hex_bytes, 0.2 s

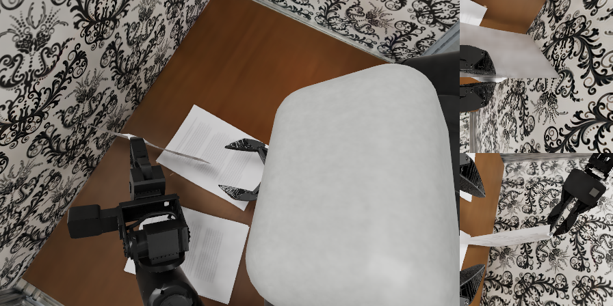R -26 728 158, -99 1 15, 15 -1 99, 92. L -205 624 186, -38 49 79, 20 -79 58, 8. Camera 886, 0 97 25, 100 0 0

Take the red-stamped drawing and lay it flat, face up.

7F07DC80F7F781A8080007D98218288037FE80AF02
